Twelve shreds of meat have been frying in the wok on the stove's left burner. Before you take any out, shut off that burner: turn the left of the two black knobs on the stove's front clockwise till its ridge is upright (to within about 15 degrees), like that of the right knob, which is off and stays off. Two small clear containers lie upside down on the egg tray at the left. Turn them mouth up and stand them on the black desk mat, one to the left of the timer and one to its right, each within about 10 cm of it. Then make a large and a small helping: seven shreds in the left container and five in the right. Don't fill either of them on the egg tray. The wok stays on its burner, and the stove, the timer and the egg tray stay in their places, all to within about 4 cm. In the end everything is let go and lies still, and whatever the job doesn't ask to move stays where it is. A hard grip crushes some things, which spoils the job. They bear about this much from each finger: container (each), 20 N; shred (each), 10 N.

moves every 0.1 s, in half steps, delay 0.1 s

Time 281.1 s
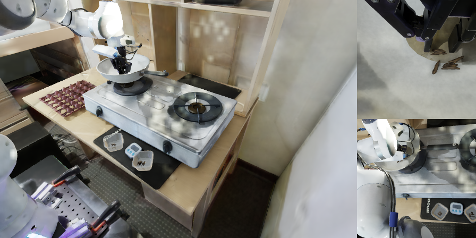C540 R425618475497600500416498555030e395517364

R503494500499506496500
R503494500499506496500
R504494499499504496500
R501494499
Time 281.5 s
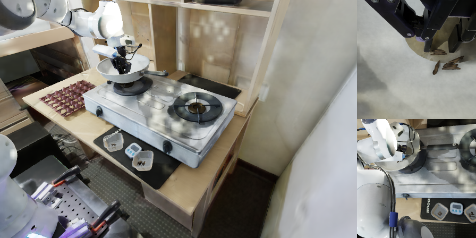C540 R425618476498600500418498557030e395517364

R500496497
R500498497
R499498496
R499498496
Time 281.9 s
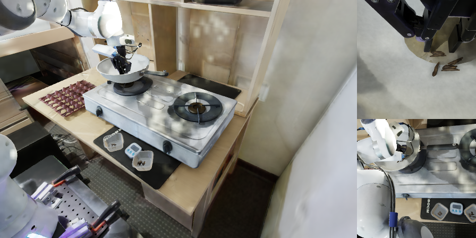C540 R426617476499600500418499557030e395517364

R499498496
R499498496
R499498496
R499498496
R499498496
R499498496
R499498496
R499498496
R499498496
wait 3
R500500497500500500493
R501500499500500500493
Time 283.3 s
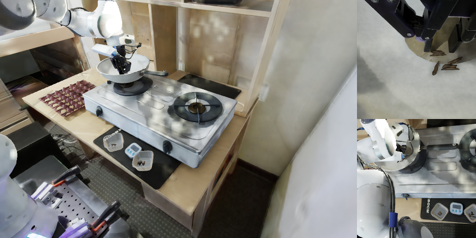C540 R425617476499600500418500557029e395517364

R501502499500500500495
hold
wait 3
R499500499500498500505
R497500500500498500505
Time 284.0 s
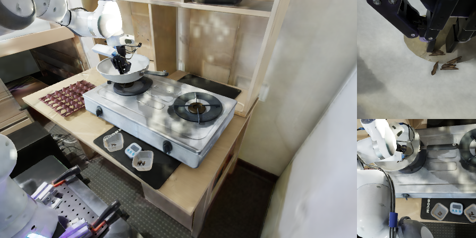C540 R426617475499600499418500557023e395517364

hold
hold
hold
hold
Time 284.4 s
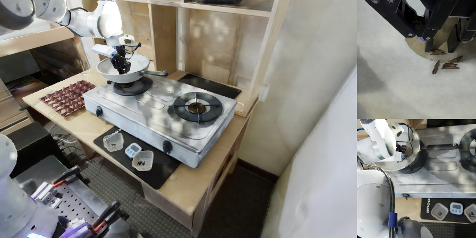C540 R425617475499600499418500557027e395517364

hold
R503506500
R503512500
R501516501
R503520503501498499500
R501516504501498499493
R501514507501498499493
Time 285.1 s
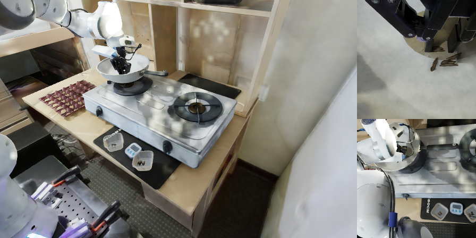C540 R425618474499600498418500557027e395517364

R501510510504498499495
R503510511
R503510511
R503508511
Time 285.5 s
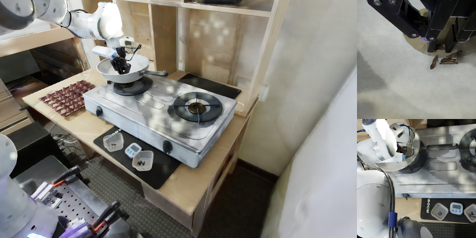C540 R425619474499600498417500556020e395517364

R503508511
R501508510
R501508507
R500508506
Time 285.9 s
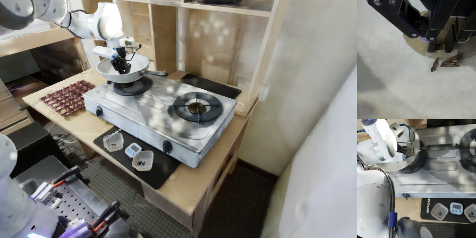C540 R426619475500600500417500556020e395517364

R500508503
R500510503
R500514503
R500514503
R500514503
R500514503
R500514503
R499508501
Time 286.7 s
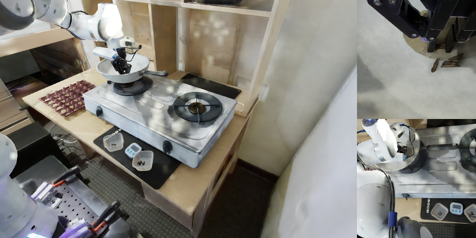C540 R426620475500600500417500556020e395517364

R497504503
R497504503
R497504503
R497502503499500501506
R499500501499500501506
hold
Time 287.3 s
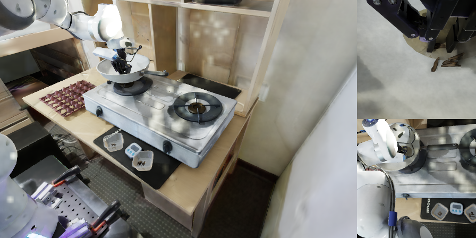C540 R426620475500600500417500556024e395517365

R497498503
R497498503499500501495
R497498503499500501495
hold
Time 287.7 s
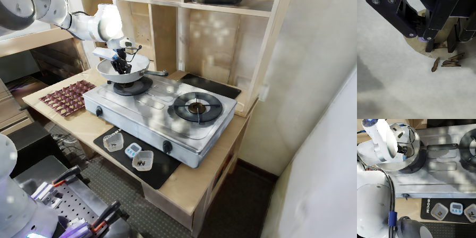C540 R426620475500600500417500556023e394517365

hold
R500500500499500501506
R500500500499500501506
hold
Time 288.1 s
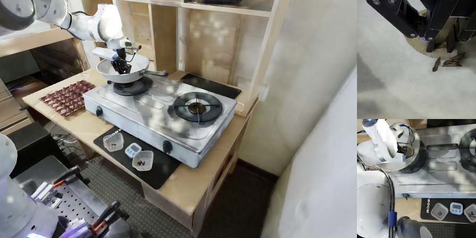C540 R425620475500600500417500556025e394517365

hold
R500498500499500501495
R500498500499500501495
hold
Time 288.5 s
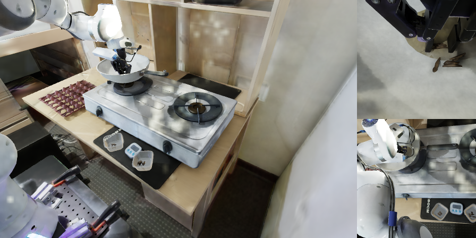C540 R425620475500600500417500556025e394517365

hold
hold
hold
hold
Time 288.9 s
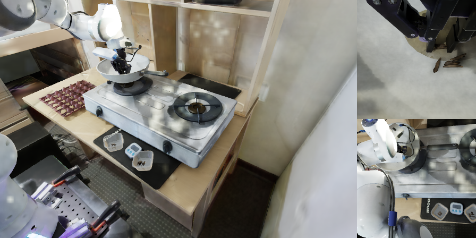C540 R425620475500600500417500556023e395518365

R501500499499500501494
R500500500500500500494
hold
hold
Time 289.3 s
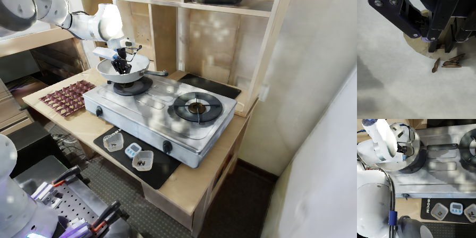C540 R426620475500600499417500556017e395518365

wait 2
R499478501
R497454500
R497422500
R499394499
R503380494
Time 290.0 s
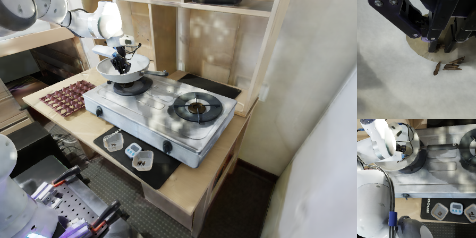C540 R425617476499600500417500555017e395517365

R506378492
R507394487
R507414487
R506438489
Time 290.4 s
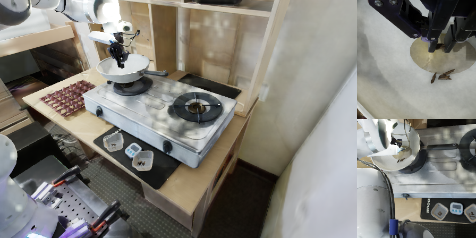C540 R425602477498600500416498555017e395514362

R506456489
R507470490
R507478490
R507480490
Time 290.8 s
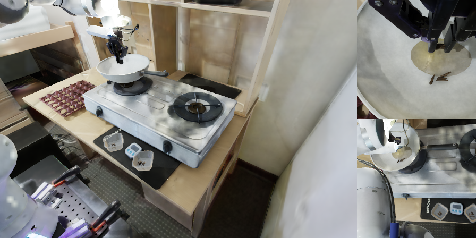C540 R425597477498600500416498555017e395513361

R507482490
R507482490
R504482490
R501486493
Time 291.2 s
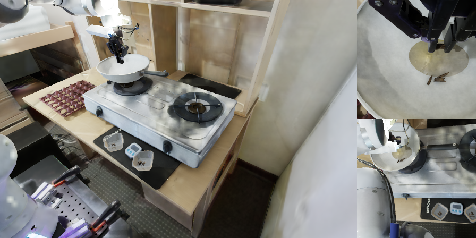C540 R425596476499600500416499555017e396513361

R499492493
R497498494
R496504496
R496506496
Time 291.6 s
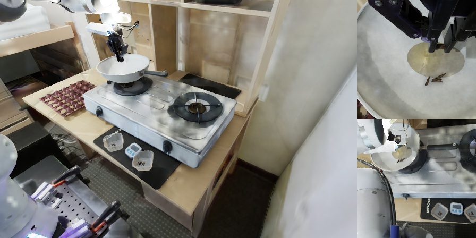C540 R426594476500600500417500556017e396512360

R497506497
hold
hold
hold
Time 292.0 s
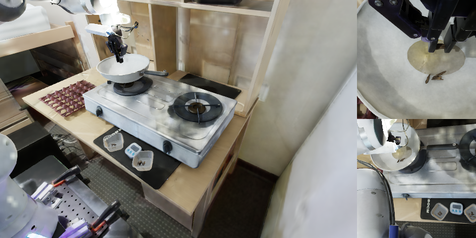C540 R425595475500600499417500556017e395512360

hold
hold
hold
hold
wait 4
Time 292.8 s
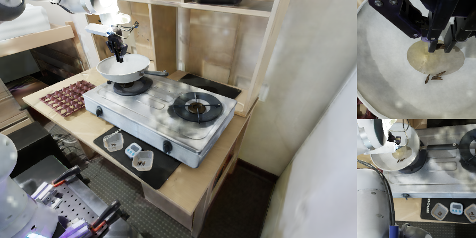C540 R426595475500600499417500556017e395511360

hold
hold
R506494469500496500500
R512488438500492500500
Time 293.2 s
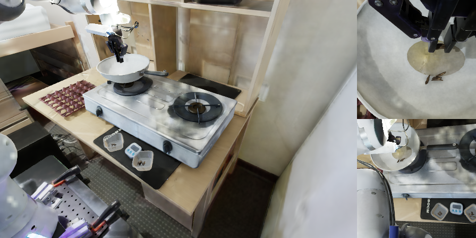C540 R426595475500600500417500556017e395511359

R516484394499486501500
R515480359500482503500
R511484335500478503500
R504492322500476503500
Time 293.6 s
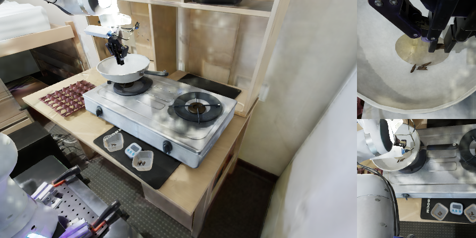C540 R429594467501600499415501553017e395504353

R495512319501476504500
R491530323501476504500
R490550330501478504500
R491562337503480503500
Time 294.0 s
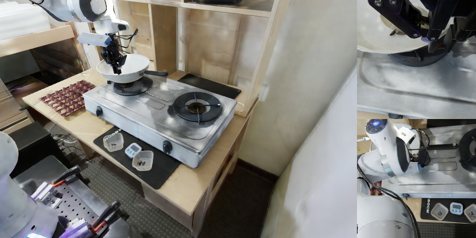C540 R430596440501600498410502544017e396491333

R494572349503482503500
R495576356504482501500
R498576361504484501500
R501576364504484501500
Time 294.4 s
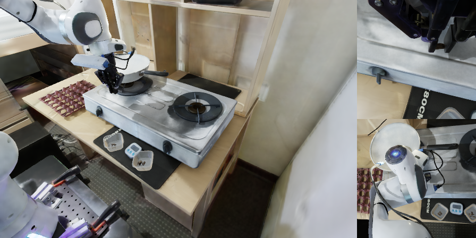C540 R430609418501600498407501536017e399486319

R502576374504484501500
R506576381506486503500
R510574400504486501500
R513574414504488501500
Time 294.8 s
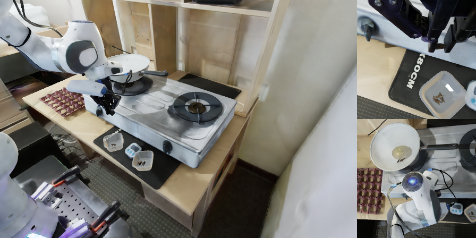C540 R428622398500600498405500530017e400484311

R516566434503490500500
R519562448503492500500
R523554463501494499500
R526548475501494499500
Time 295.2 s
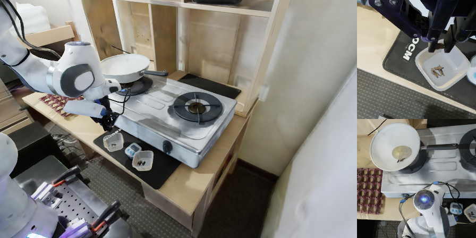C540 R427633386499600499403499525017e401484310

R527538487
R527528496
R530518504
R528510509
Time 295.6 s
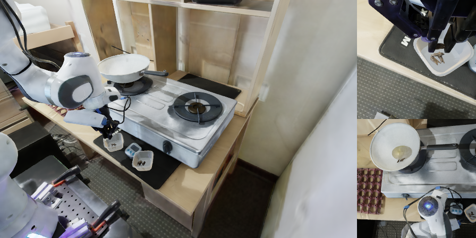C540 R426639382499600499402499522017e401485313

R528504511
R527502513
R527500513
R527500513
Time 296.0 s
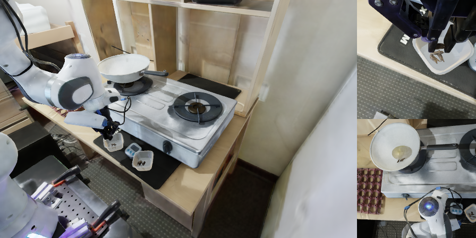C540 R427639382499600499402499522017e401485314

R525500511
R520502511
R511502509
R504502504
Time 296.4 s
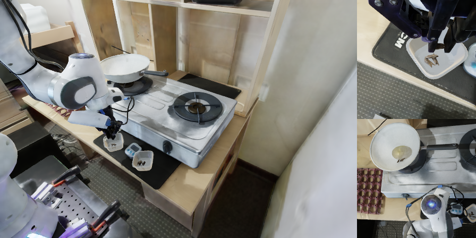C540 R430639383499600500403499523017e401485316

hold
R496500499
R494498500
R494498500
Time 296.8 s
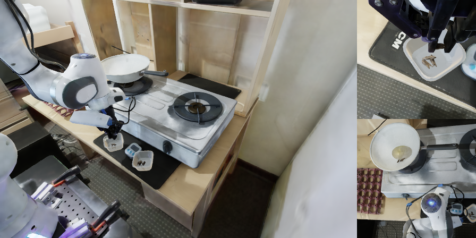C540 R430640384500600499403500522017e401485317

R494498500
R494498500
R494498500
R496498499
R496498499
R497498497
R497498497
R497498497
R497498497
R497498497
R497498497
R497510497
R497524497
R499532499
R501540501
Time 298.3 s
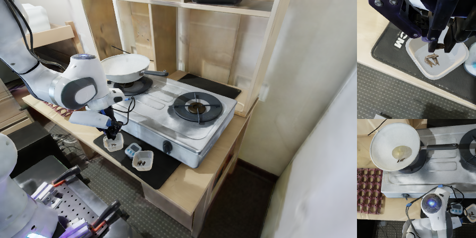C540 R429640383498600500403498524017e401486318

R506540503
R510538504500496494500
R513530504500496494500
R514520506500496494500
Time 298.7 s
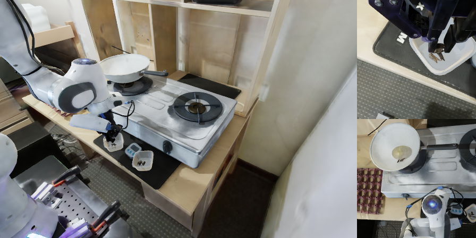C540 R428644383497600499403497524017e400487321

R517514506500498494506
R516510507503498494506
R517510509503498494500
R516510507501498496500
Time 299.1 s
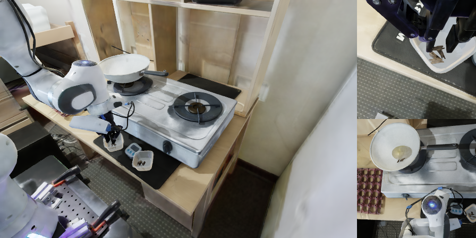C540 R428645383498600499403498523023e400487323

R511482503
R508450500
R506404511497496497500
R497364520494498500500
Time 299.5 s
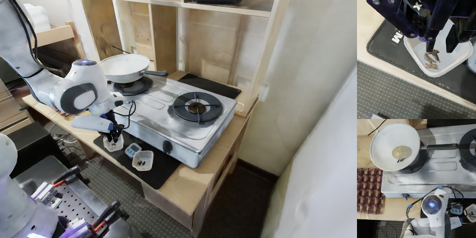C540 R430644383500600499402500521023e400487321

R490344549494496503500
R491342571493496501500
R495358592490494501490
R495380606486492497490
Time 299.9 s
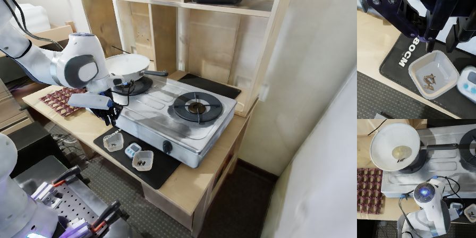C540 R430624392499600498402499517022e401484308

R497400619482490496492
R497414627480490497500
R499424636480490497500
R504430640477488497500
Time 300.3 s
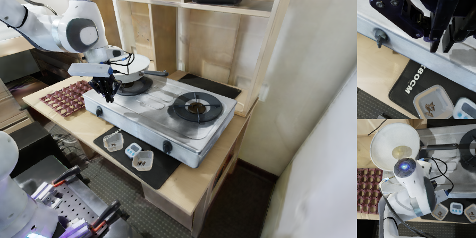C540 R429607409499600494401500512013e400484312

R506436646477486497500
R508440650477486497500
R509454657476484496500
R512464660473484496500
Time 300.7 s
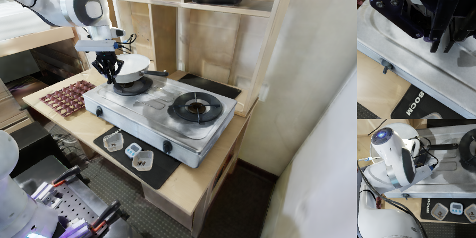C540 R428597429500599487400501505013e396489329

R513486661473482496500
R518504660473482496500
R521512620477486497500
R522524613482486496500
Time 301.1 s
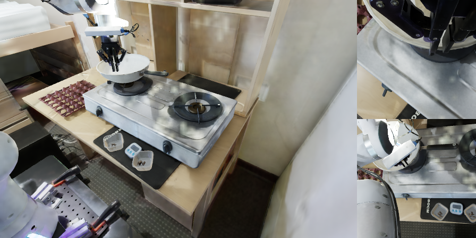C540 R428595449502597477400501495013e394503351

R521524606482486496500
R517514579486490497500
R515530561487494496500
R514546545490494496500
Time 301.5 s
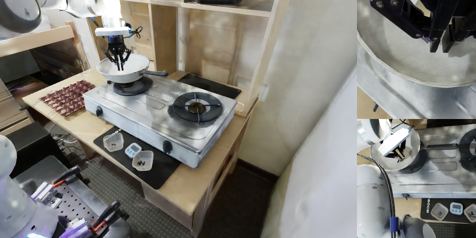C540 R429601462504595470401501488013e397521367

R513550524490496496500
R511550509489498497500
R510534499490500499500
R510520493493502499500
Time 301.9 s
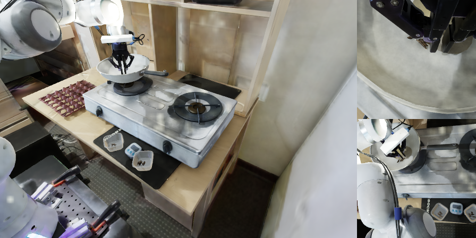C540 R430611466506594466401501485013e399534373

R507502493496502499500
R506492492
R504486493
R504488493e507498499
